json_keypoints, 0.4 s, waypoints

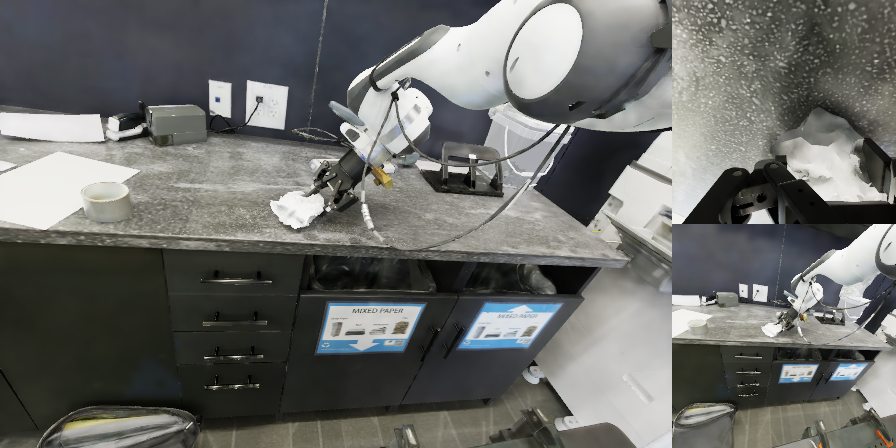R 725 199 23, -4 57 -82, -88 -40 -24, 57. Camera 34 353 432, 80 -25 -54, -18 -97 18
{"arm": {"points": [729.5, 130.5, 121.3, 758.9, 214.6, 32.2, 690.7, 183.6, 13.8]}}

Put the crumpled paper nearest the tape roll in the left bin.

{"arm": {"points": [728.2, 128.0, 161.7, 739.8, 204.4, 68.1, 706.7, 189.5, 59.2]}}
